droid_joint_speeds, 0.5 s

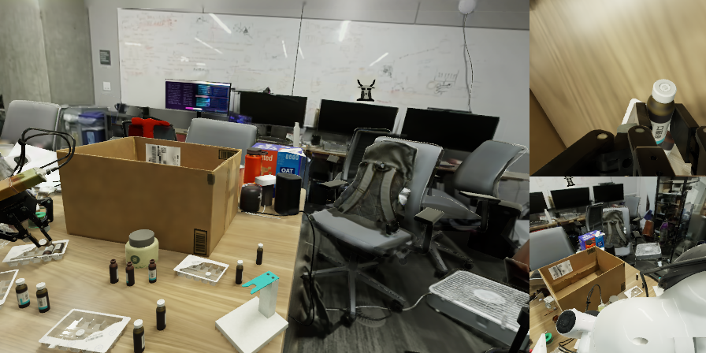R joints 84 48 -42 -119 15 155 -20, 490 324 77, 29 -28 -92, -78 48 -39, 17. Camera 27 -302 449, 95 17 -27, 20 -97 9

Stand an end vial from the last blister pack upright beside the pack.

[-0.12, 0.15, 0.01, 0.30, -0.26, -0.66, -0.25, 1.00]
